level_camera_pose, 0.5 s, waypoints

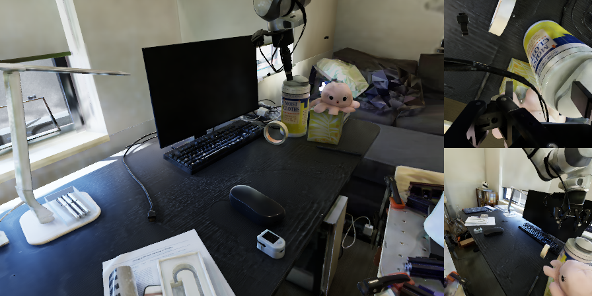R 234 224 1059, 21 97 8, 12 -11 99, 65. Camera 483, -2 43 90, 100 5 0
R558556515521597508512489599065

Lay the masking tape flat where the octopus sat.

R546572488537586536447488584050
